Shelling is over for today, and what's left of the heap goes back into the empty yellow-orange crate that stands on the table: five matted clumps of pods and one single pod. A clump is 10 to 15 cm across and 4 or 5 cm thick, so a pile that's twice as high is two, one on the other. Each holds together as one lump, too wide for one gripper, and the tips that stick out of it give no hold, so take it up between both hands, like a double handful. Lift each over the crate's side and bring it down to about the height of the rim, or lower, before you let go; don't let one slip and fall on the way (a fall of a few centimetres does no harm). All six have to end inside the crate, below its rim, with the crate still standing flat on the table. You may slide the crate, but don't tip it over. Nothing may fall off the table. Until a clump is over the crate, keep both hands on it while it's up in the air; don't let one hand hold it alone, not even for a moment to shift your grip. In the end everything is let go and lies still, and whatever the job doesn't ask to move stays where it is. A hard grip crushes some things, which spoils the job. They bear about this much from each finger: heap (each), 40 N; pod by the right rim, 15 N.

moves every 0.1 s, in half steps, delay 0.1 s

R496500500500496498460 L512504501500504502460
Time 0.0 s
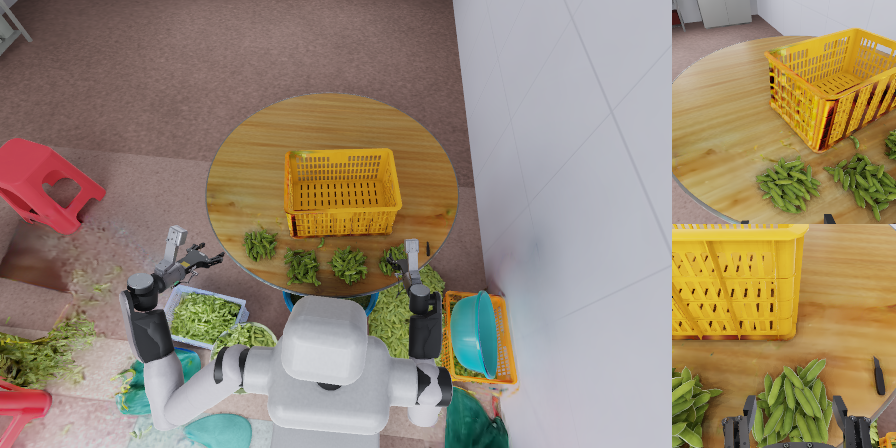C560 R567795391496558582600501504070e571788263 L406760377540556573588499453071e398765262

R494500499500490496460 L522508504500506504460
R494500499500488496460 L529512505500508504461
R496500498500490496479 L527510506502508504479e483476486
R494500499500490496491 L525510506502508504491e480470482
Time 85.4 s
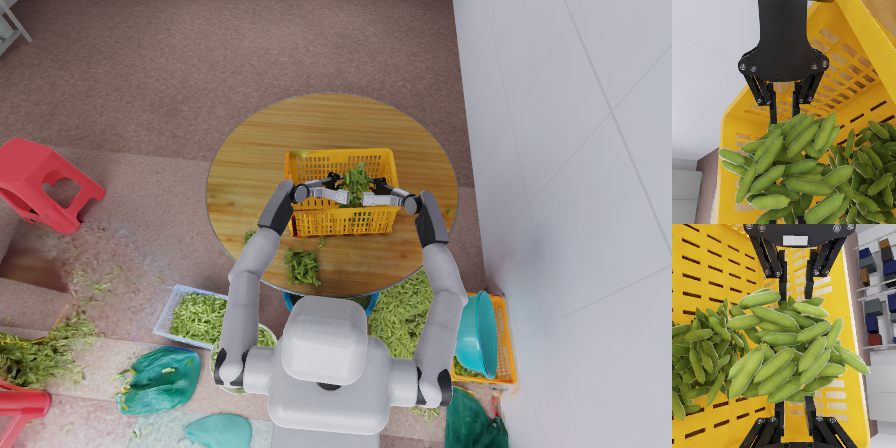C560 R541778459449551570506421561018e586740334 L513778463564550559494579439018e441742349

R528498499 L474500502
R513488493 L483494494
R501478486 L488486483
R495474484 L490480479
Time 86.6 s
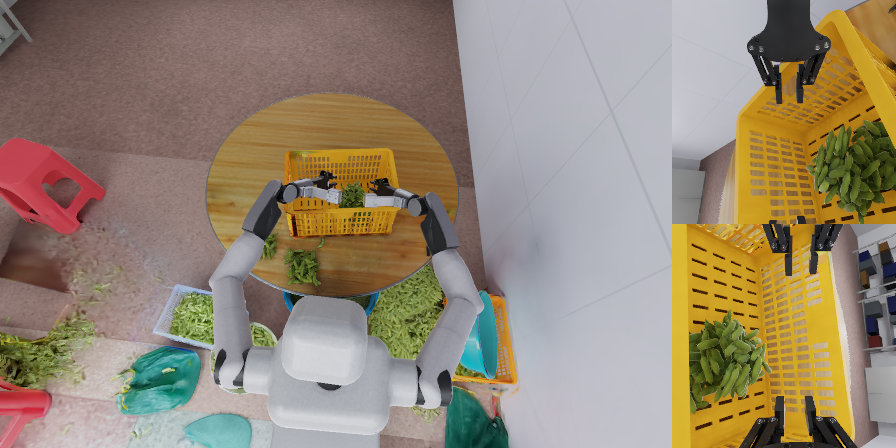C560 R540768451449551569507422562018e596740328 L505768455564551558494578438018e427745344

R492488475 L483492473e481516486
R490486477498502502500e509510489 L483492473496498498500
R492488477496502502500e509512489 L481496474494498501500
R490490477 L481496474494500501500
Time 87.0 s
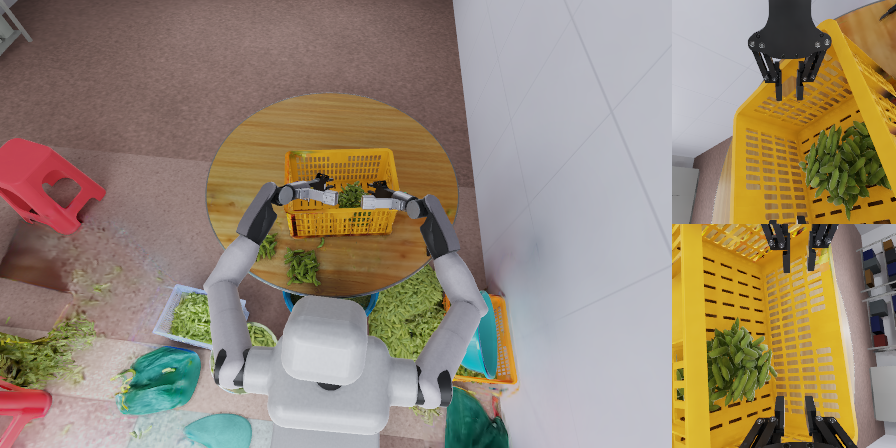C560 R538767446449553568508425565018e599741326 L502766450563553557495576436018e422747342

R492488481498500500500 L484494477
R492494479496500500500 L482500478494500501500
R492496479494500503500 L481504474492500499500
R490498477 L479504474492498499500
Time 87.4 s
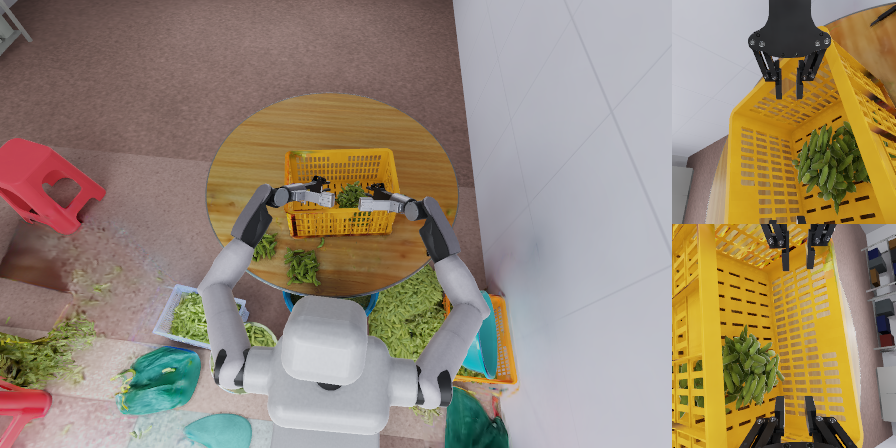C560 R535766441448555566508427567018e600742324 L499765445563554556495574433018e418748339

R492498477496502500500 L479504472492498501500
R490500475494502501500 L481504472492500501500
R490498475494500503500 L479504474494500501500
R490498477496500502500 L479504474494498501500
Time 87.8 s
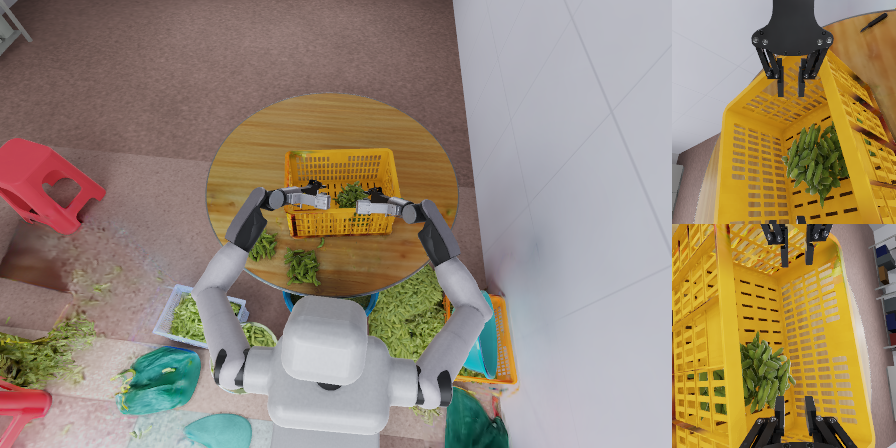C560 R533766436448557564509429570018e602742323 L496765441563556554496572430018e414749337

R494498478496502500500 L481506474492498501500
R492500477494502501500 L481504474492500501500
R490498477 L479504474492500499500
R490498477496500502500 L479504474492500499500
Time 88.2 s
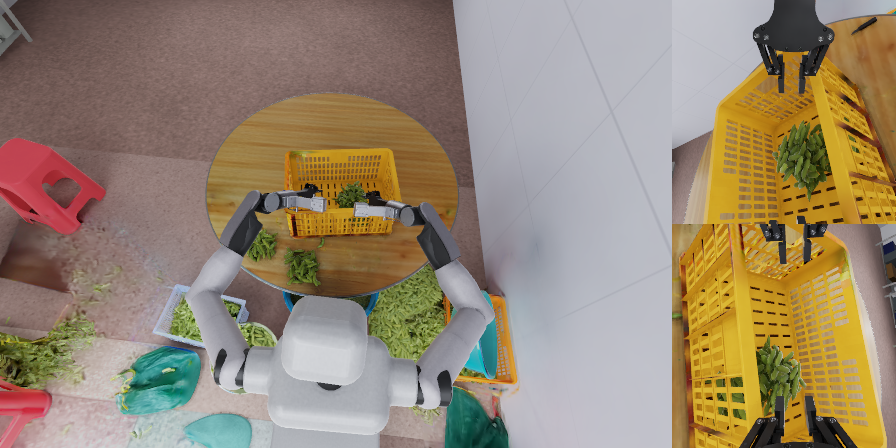C560 R531766432449559563510432573018e603743321 L492765436563558552497569427018e410749334

R490500475494500503500 L479506472492500501500
R492500477494502503500 L479504472494498501500
R490498477496500502500 L479504474494498501500
R490498477496500500500 L481506472492500501500
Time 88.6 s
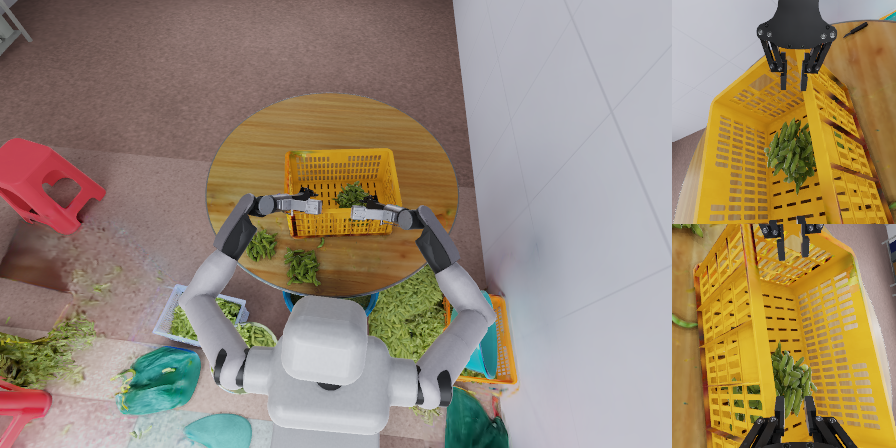C560 R528766427448560560512435575018e604743320 L489766431562560551498566425018e406749331

R492500477494502501500 L481504474492500501500
R490500477 L479504474494500501500
R490502477494500501500 L479506474492500501500
R490502477494500501500 L479510474492498501500
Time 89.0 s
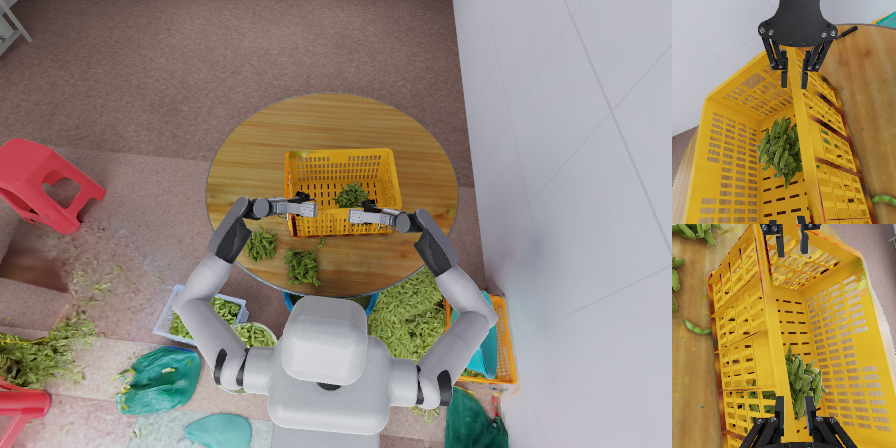C560 R526767422448563558512439578018e605744319 L485766426562562548498562422018e403749328

R490502479496502500500 L481508474492498501500
R488504477494502503500 L481508472492500501500
R488504477494500503500 L479506474492500501500
R490502477494500501500 L477508474492500501500
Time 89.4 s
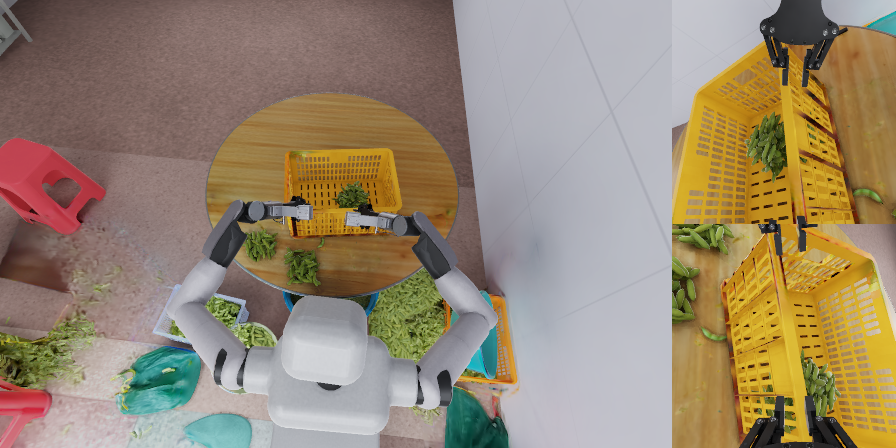C560 R523768417447564555514442580018e605744318 L482767422561564546499559419018e399749325

R492502479 L479508474492500501500
R490504479496500500500 L481510474492500501500
R488510479494500501500 L482512476492500501500
R486510479494500501500 L480514476492500501500
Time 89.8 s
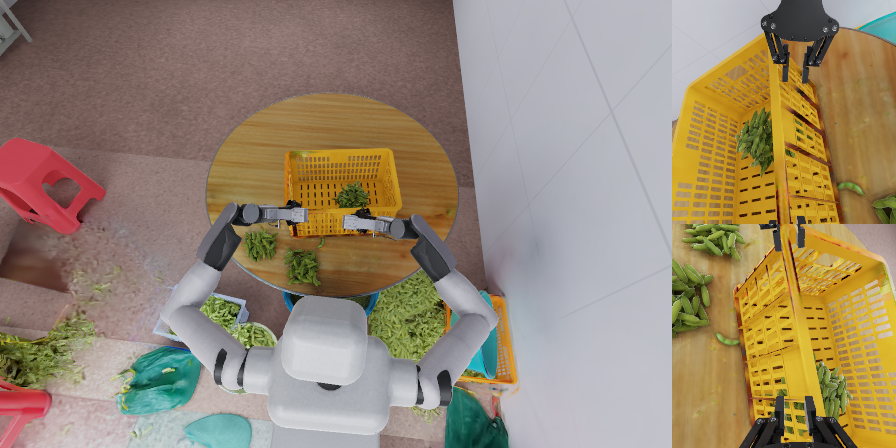C560 R521769413447566553514445582018e605745318 L478769417561566543499555417018e396748321

R486510479494500501500 L480514476492500501500
R484510477492500501500 L479516474492500501500e478484482
R484512477492500501500 L479516474492500501500e476482482
R482510478494500503500 L476514478492500503500
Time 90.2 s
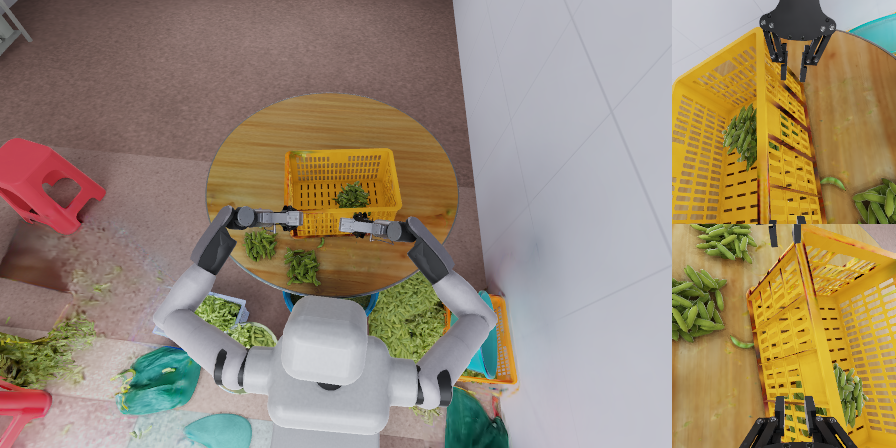C560 R518771409447569550515450585018e605745318 L474771413561568540500551414018e393746318

R484510479494500501500 L480510480494500501500
R486510481494500501500 L482514478492500501500
R484512479 L482516478492500501500
R484514479494500501500 L482516478492500501500
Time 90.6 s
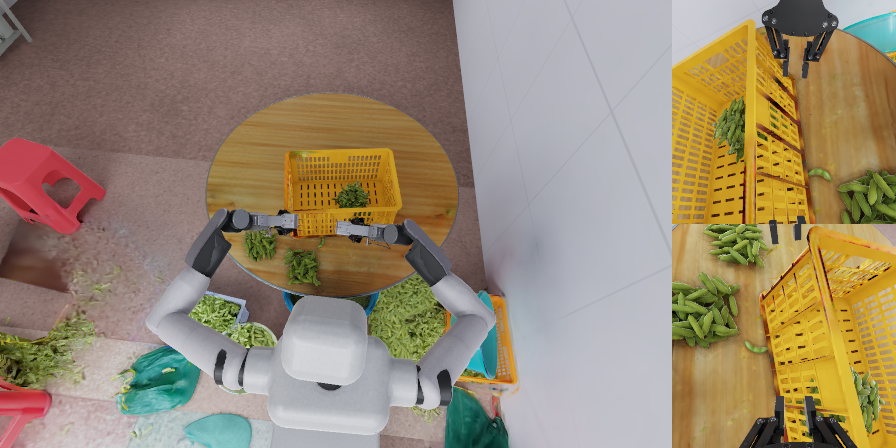C560 R515774405447570547515453587018e604746318 L471774410561570538500547412018e390744315

R484514479492498501500 L480518476492502503500
R484512479494498501500 L480518476492502503500
R484514479494500501500e492516499 L482516476492500501500e482480484
R482514480494500501500e490516499 L482516476492500501500e482478484
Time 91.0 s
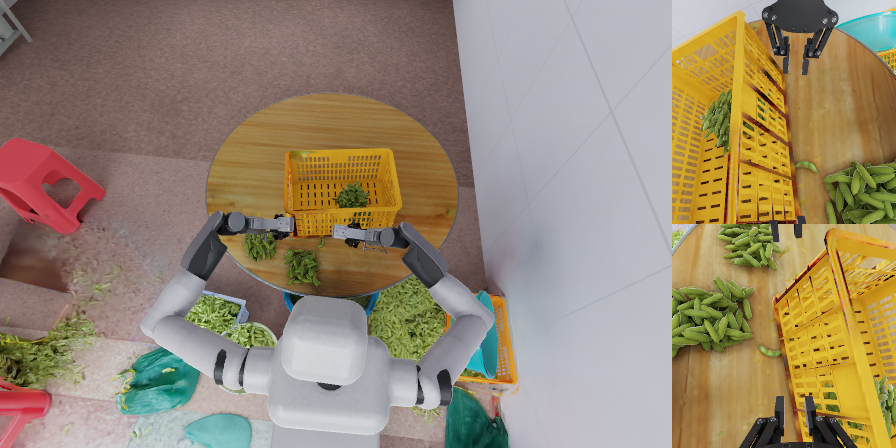C560 R513777401447573543515457589018e603748318 L467777405561572534500543410018e388743312

R484512481494500503500 L480514482494500503500
R486514483 L482516484
R487518485496500500500 L484522481494502501500
R485522485 L484524483494500501500
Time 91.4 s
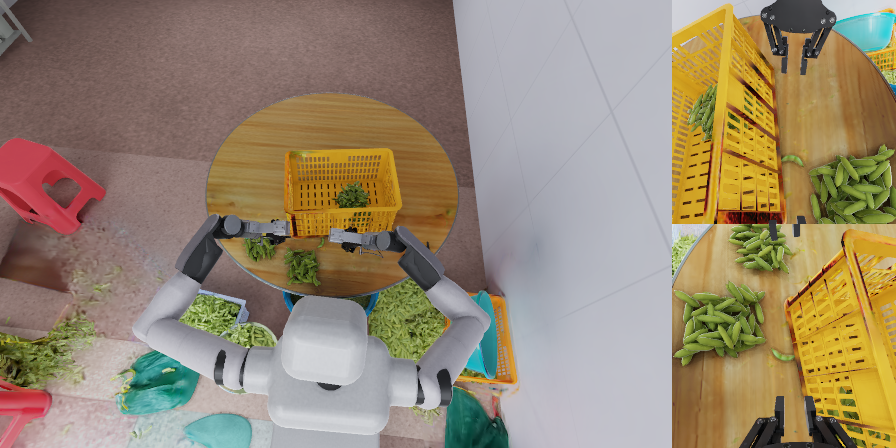C560 R510780398446574541515461591018e602750317 L464780402560573531499540408018e385740309

R487522485496500500500 L484524483494500501500
R487522485 L484526483494500501500
R487520485496500500500 L483524486
R487522485494500501500 L482524484494500501500
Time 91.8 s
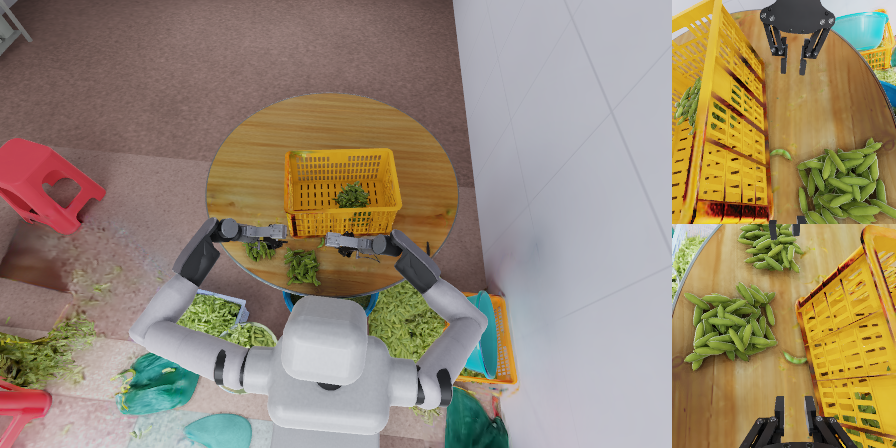C560 R507785395446575539515463592018e601753317 L461785399560574529499537407018e384740307

R487520487 L484522483494500501500
R489522489 L487526487
R489524491 L487530489
R489526491498500500500 L487530489496498500500
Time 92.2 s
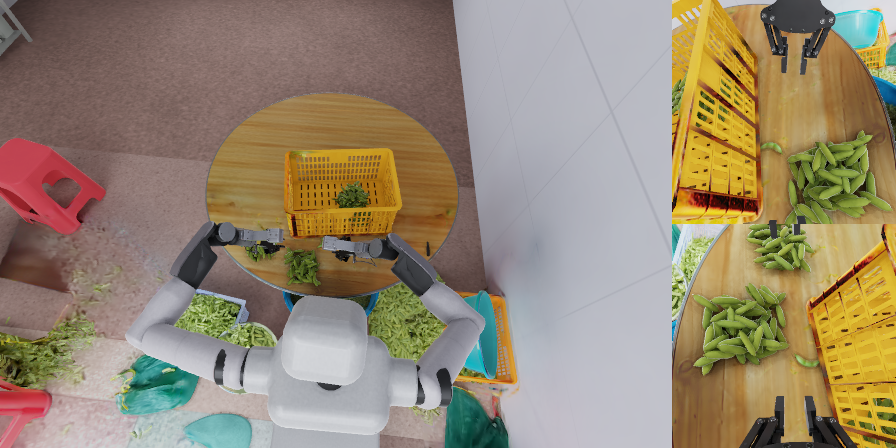C560 R505789393446575538516465592018e600755316 L458789397560575528498536407018e383739305

R489528491 L487530489
R491528493 L489530491
R491528493498500500500 L489530491496500500500
R489526493 L487528491
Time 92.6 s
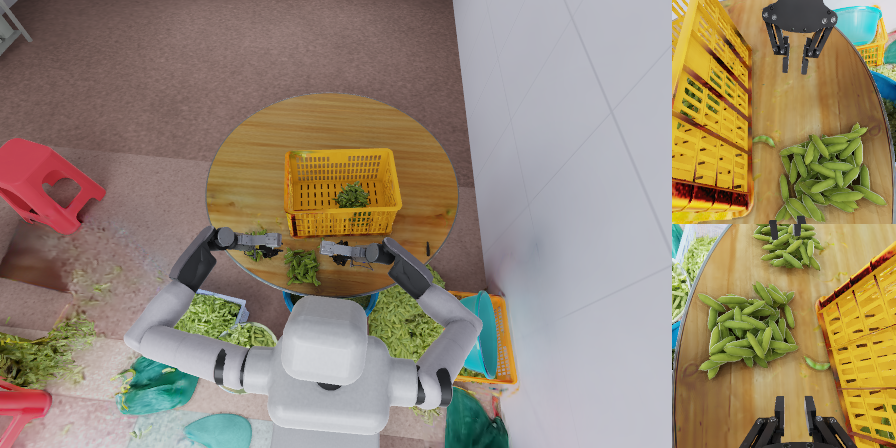C560 R503795391446576536515466593018e599757315 L456795396560575527499534406018e383739303

R491526495498500500500 L487528491
R494516497 L491518493
R496514498 L493516493
R496516496 L493518495498500500500
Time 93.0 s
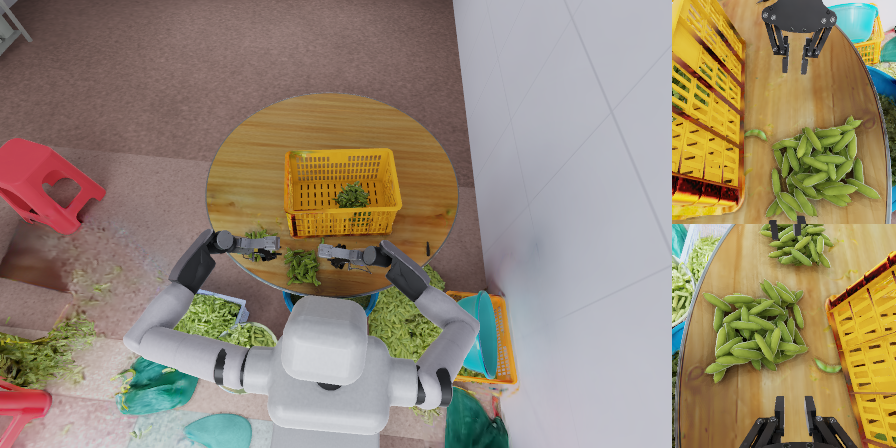C560 R501798390445576536515467593018e598759315 L455798395560575526499534406018e382740303

R495520494 L491522493
R494518497498500500500 L491520495
R494514497 L493518495
R496512498 L493516495
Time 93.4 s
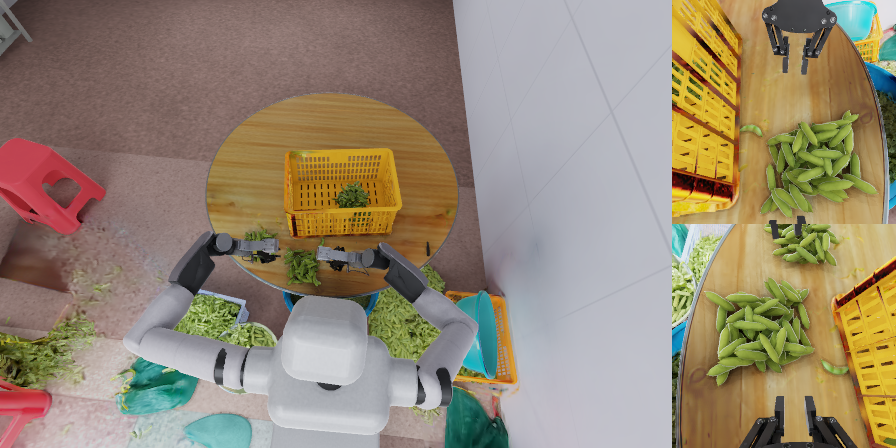C560 R500802389445576535515468594018e597760314 L453802394560576526499533406018e382740302

R496512498 L493516495498500502500
R496512498 L493514495
R498510498 L496512496
R498510498 L496512496
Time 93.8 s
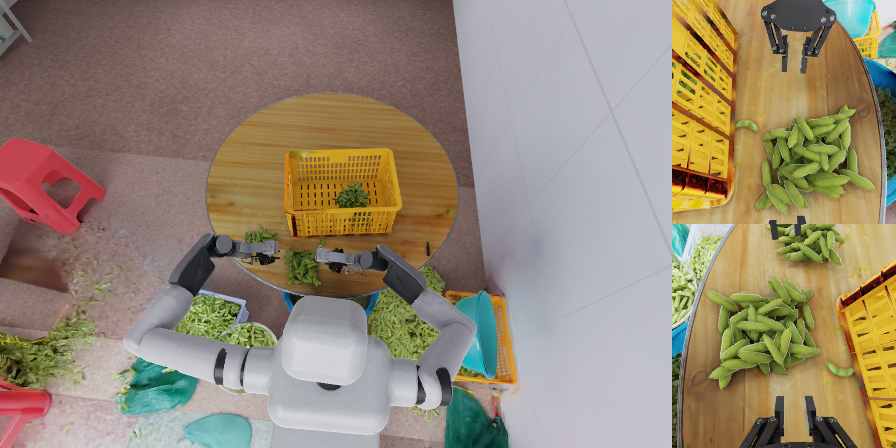C560 R499804389445576535515468594018e596761314 L453804393559576525498532405018e382740302

R498510498 L496510496
R498508498 L498510496
R498508500498500500500 L496510496498500500500
R498508500 L496510496
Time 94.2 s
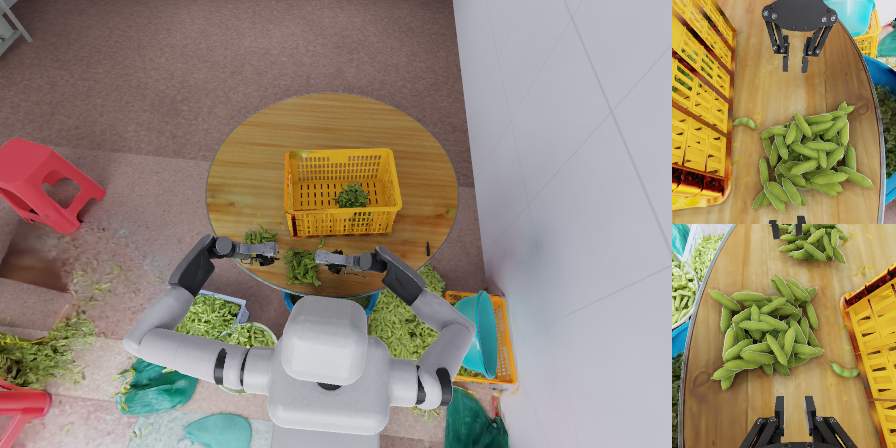C560 R499806388445576534515469594018e596762313 L452806393559576525499532405018e382740302

R496508498 L497512494
R496508498 L497512494
R498508498 L498512496
R498508498 L498510496
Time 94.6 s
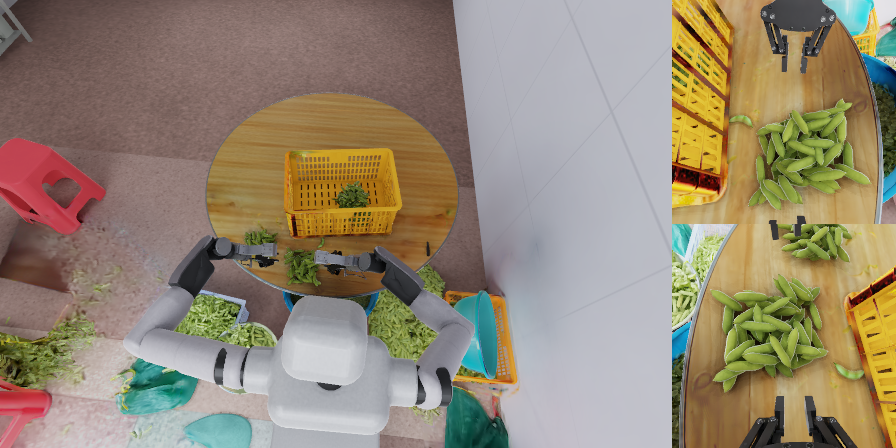C560 R498808388445576534515469594018e595762313 L451808392559577525498532405018e382741301

R498508498 L497510494
R498506500 L496506496
L496504498
hold
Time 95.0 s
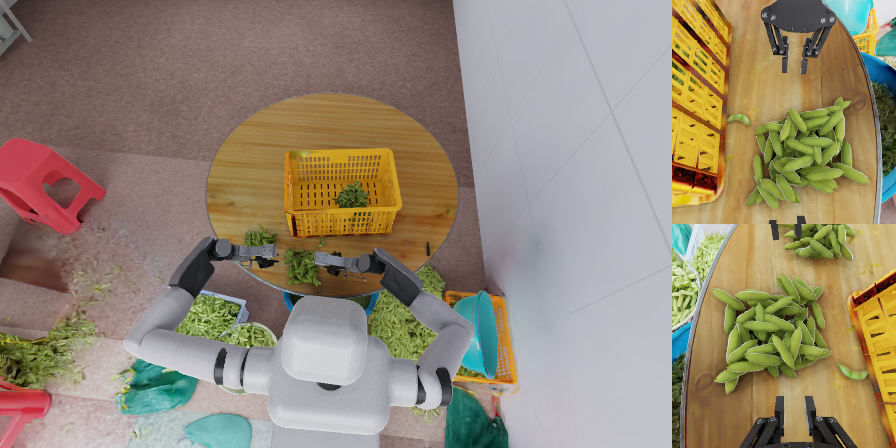C560 R498809387445576534515469594018e595763313 L451809392560576525498532405018e382741301

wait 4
R496510500502498498500 L506510495
R492520503504494498500 L513520491502502502500
R490524501504494500500 L519524488504504502500
R494526503504494498500 L521522488504504502500
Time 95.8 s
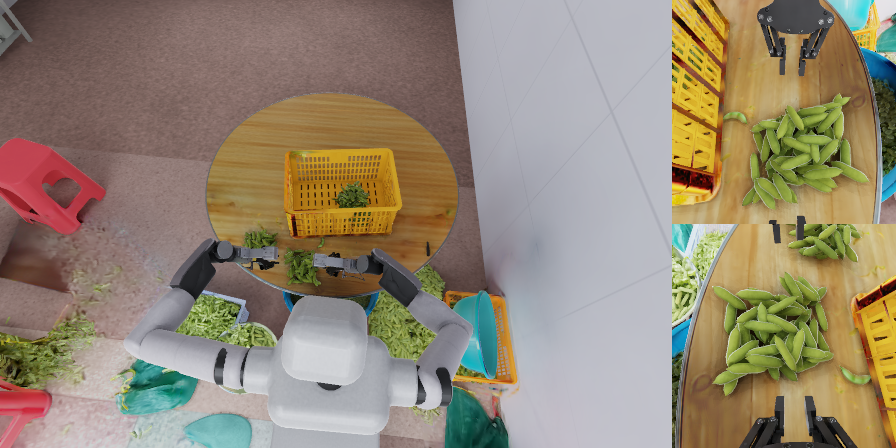C560 R496812388445576534512466593018e594763313 L452812391559577525497533406018e383742301

R492526501504494498500 L519522488504504502500
R494520501504496500500 L517518490
R494520501504494500500 L513522493504502500500
R496526498504494498500 L512524497506504501500
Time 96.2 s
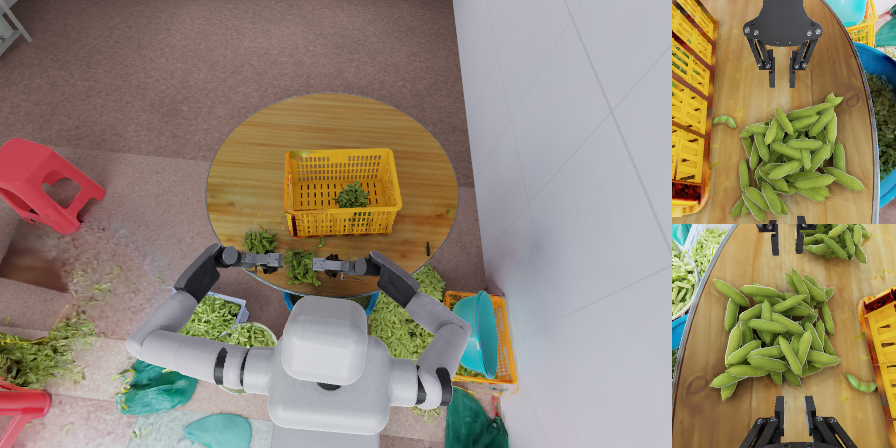C560 R495816388444575534508463593018e593764313 L455816390558577527495537407018e383743301

R496524500504494498500 L512526495
R494522499504494498500 L510522499504502500500
R496520500 L508520499
R496518498502496500500 L508520495502502502500
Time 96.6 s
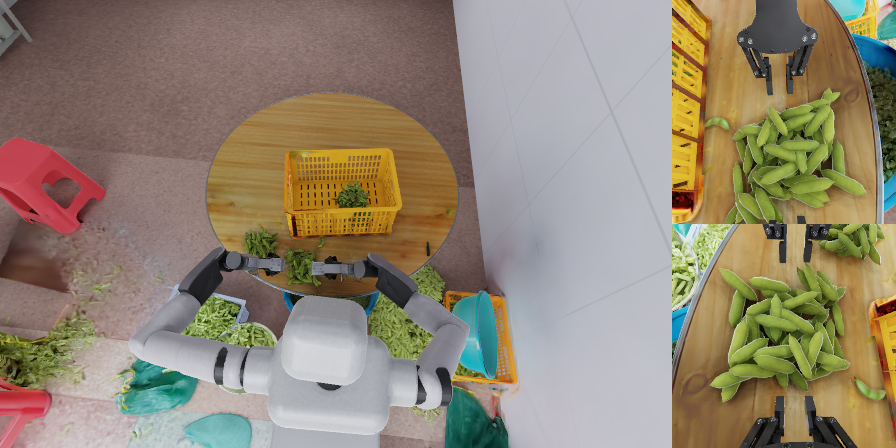C560 R494821388444575534504461592018e592765313 L456821389558576528493539408018e384745301

R496516500 L508518499
R498512500502498500500 L508512499502502500500
R494506499 L510506499
R490502499 L512502499
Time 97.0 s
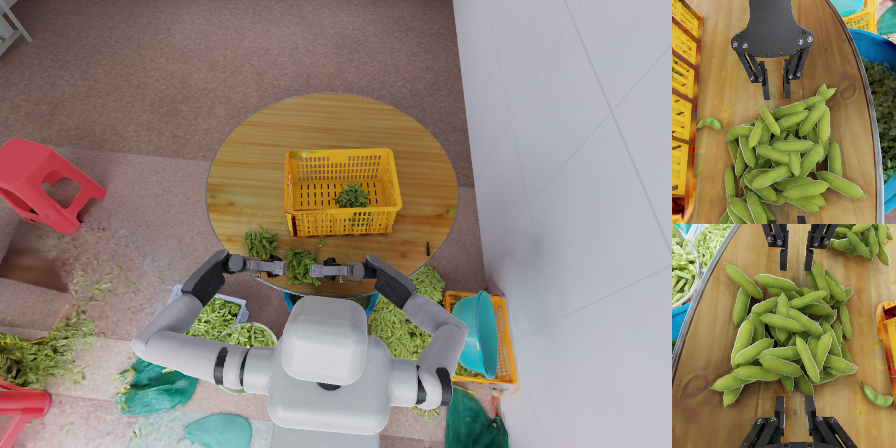C560 R493823388443575535502459591018e591766313 L457823389558577529491541409018e385747301

R488500501 L516500499
R488500501 L516500501
R490500503 L514500501
R492500503 L512498501
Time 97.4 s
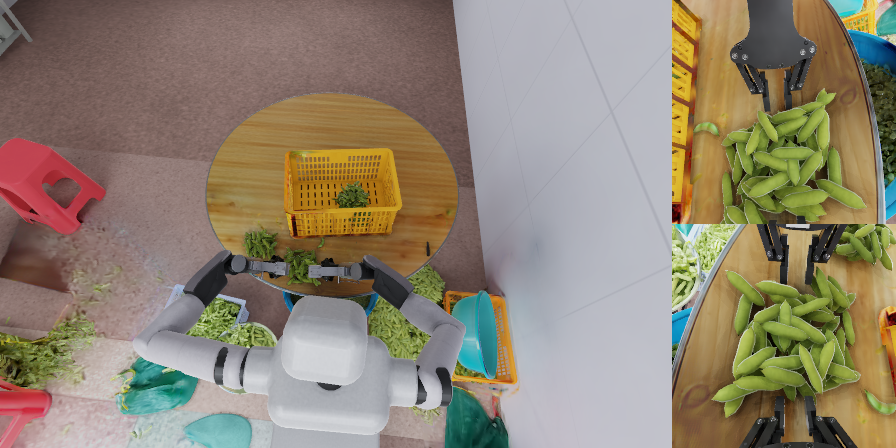C560 R491824388443575534502459591018e590766314 L459824389557577528491540409018e385747301

R492500503 L514496501
R490498501 L518496500
R488496499 L520498498
R484496499 L524496498
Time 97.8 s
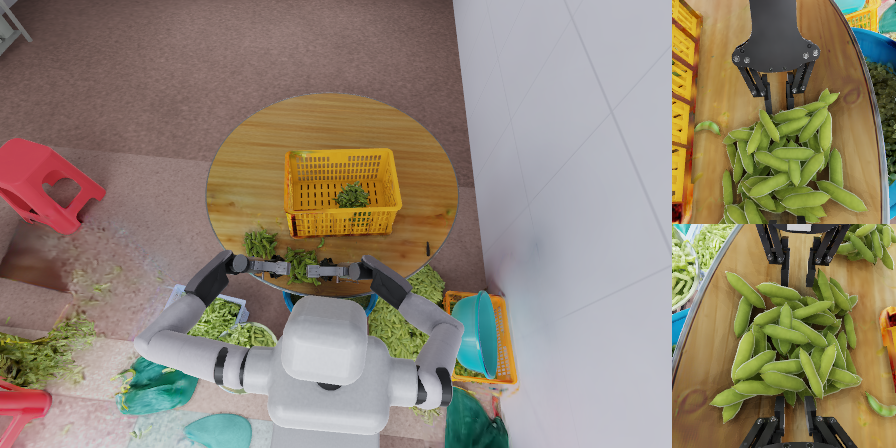C560 R490824388444575535502460591018e589766314 L459824389556577529492540409018e386748302

R482496500 L526496496
R480494498 L530496493
R478494496 L533496491
R475494494 L537496489500504496500
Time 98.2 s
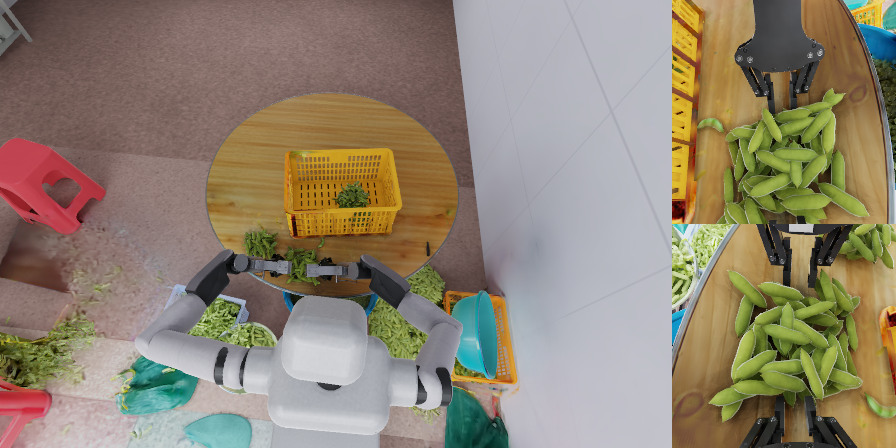C560 R490825389445576535503460591017e588766315 L459824391555578531493541409018e386748302

R475494494 L539496486499506494500
R477494492 L539496482497508494500
R477494492 L538496480497508492500
R477494492 L538496480497508492500
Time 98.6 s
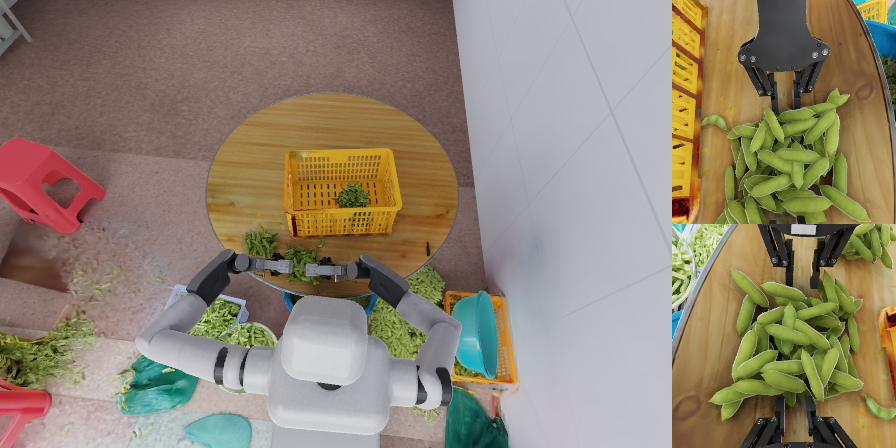C560 R489825390445576535503459591017e588766315 L459824392554578532493542409018e386748302

R479494492 L538498478497508492500
R479494492 L538498478497508492500
R479494492 L538496478497508492500
R479494492 L538496478497508492500
R479494492 L538496478497508492500
R479494492 L538496478497508492500
R479494492 L538496478497508492500
R479494492 L538496478497508492500
R479494492 L538496478497508492500
R479494492 L538496478497508492500
R500500500500500500500 L500500500500500500500
hold
R508498499 L506500497
R508498499 L506500497
R506500499 L506498497
R500498498 L508498495
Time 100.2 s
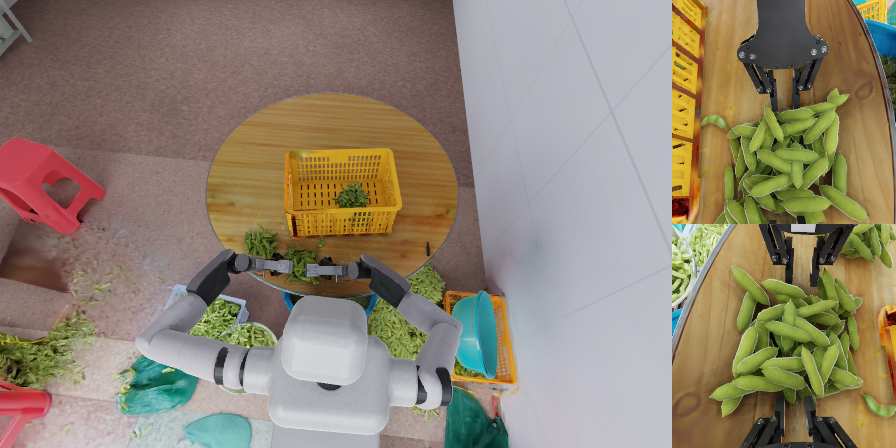C560 R490825390445576535503459591017e588766315 L459824392554578532493542409018e386748302

L509498493500502498500
R500498496 L509498491498502496500
R500498496500498502500 L511498491
R496498496 L511500491498504496500
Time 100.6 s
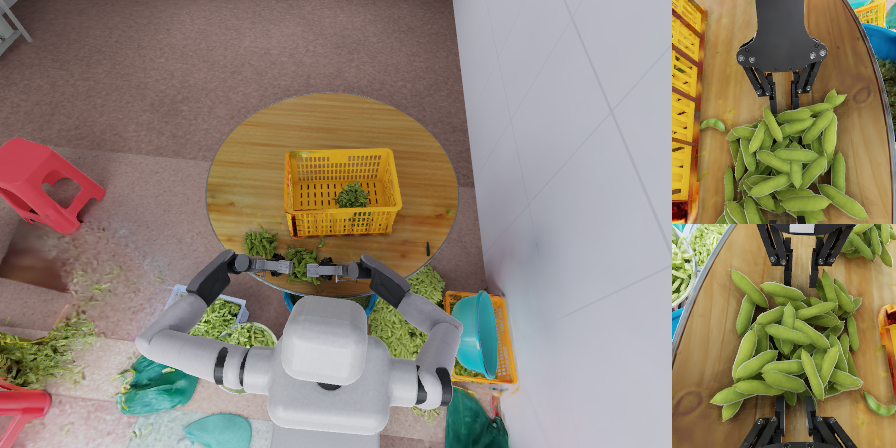C560 R490824389445575535502459591017e588766315 L460824391555578531493541409018e386748302

R496498496 L513498489498504496500
R496496496 L515498487
R493496495 L517498484498506496500
R491496495 L519498484498506496500
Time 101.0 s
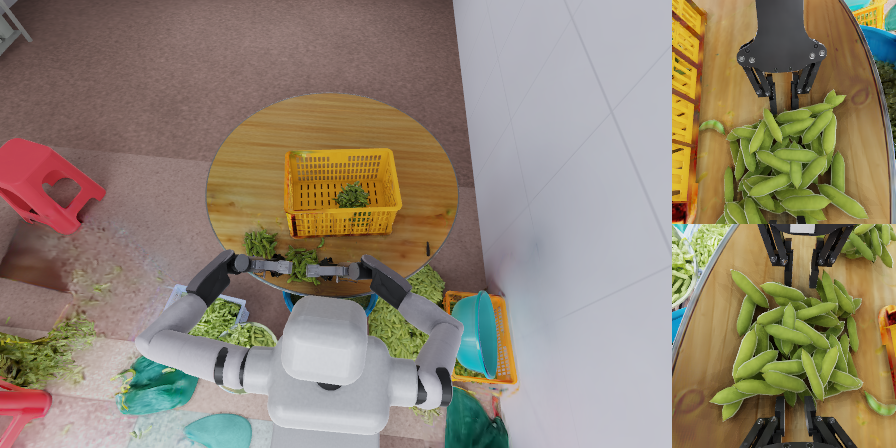C560 R491824389445575535503459591017e589766314 L460824391556577531493541409018e386748302

R491496495 L517498484498504496500
R492496497 L517500484498504496500
R492496497 L517500486
R492496497 L517498488
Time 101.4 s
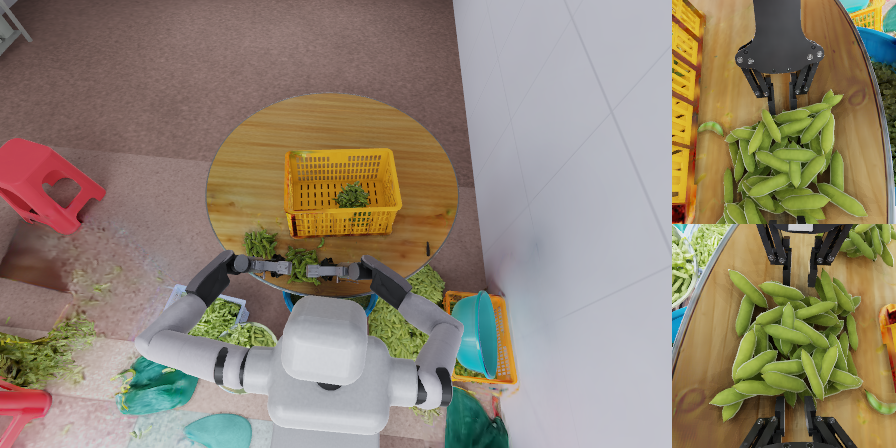C560 R491824389445576535503459591017e589766314 L460824390556577530493541409018e386748302

R492496497 L517498488
R492496497 L517498488
R492496497 L517498488
R492496497 L517498488
R492496497 L517498488
R492496497 L517498488
R492496497 L517498488
R492496497 L517498488
R492496497 L517498488
R492484497 L519486488
R492472497 L521474488
R492462501 L519468490
R490456503 L519466492
R490456503 L519466492
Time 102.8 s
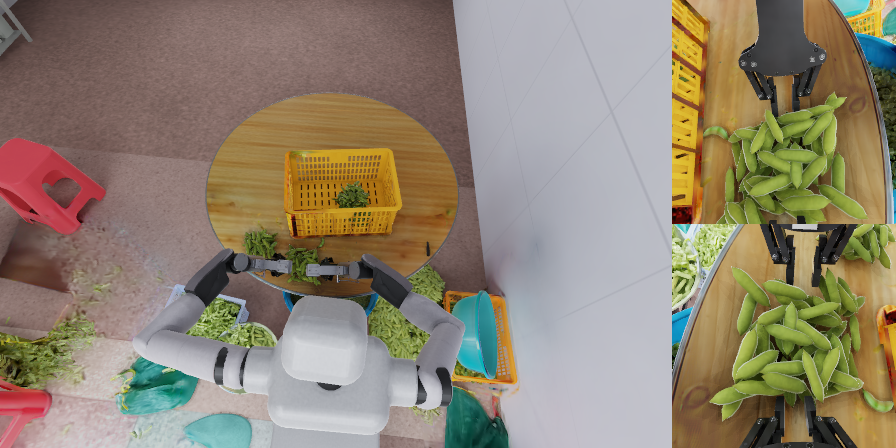C560 R491821388445576534502460592017e590765315 L461820390556577530493541409018e385746302

R490456503502496504500 L521464490
R490462503504496504500 L521470490
R492462503 L521472490500506498500
R492460503 L523470488500506496500
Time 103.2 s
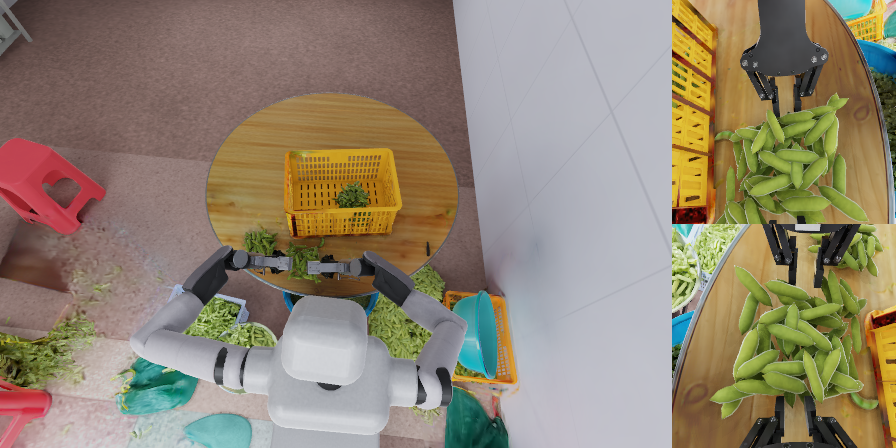C560 R492816388445576534502460592017e591763316 L462814390556577531492541409018e384744301

R494456505 L523466488
R494454503 L523466488
R494454503 L525466488
R494456505 L523466488
